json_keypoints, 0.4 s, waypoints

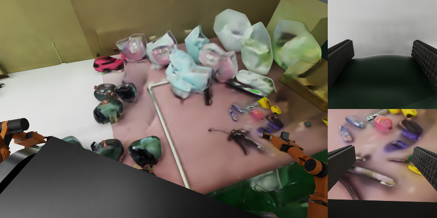R 625 -390 164, 75 1 -66, 2 -100 0, 73. L 184 801 42, 16 16 -97, 67 -74 -1, 73. Base. Head 20 53. Camera 56 21 910, 57 20 -80, 34 -94 0
{"right": {"points": [534.6, -391.7, 243.1, 624.3, -343.8, 164.3, 625.8, -436.4, 164.1]}, "left": {"points": [164.1, 782.4, 159.3, 214.8, 767.2, 42.1, 152.3, 835.5, 42.8]}, "base": [0.0, 0.0, 0.000], "head": [0.348, 0.919]}

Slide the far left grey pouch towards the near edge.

{"right": {"points": [534.6, -392.0, 243.1, 624.3, -344.2, 164.4, 625.7, -436.8, 164.2]}, "left": {"points": [149.4, 775.8, 159.4, 200.8, 761.3, 42.4, 138.5, 829.8, 43.2]}, "base": [0.0, 0.0, 0.001], "head": [0.346, 0.919]}
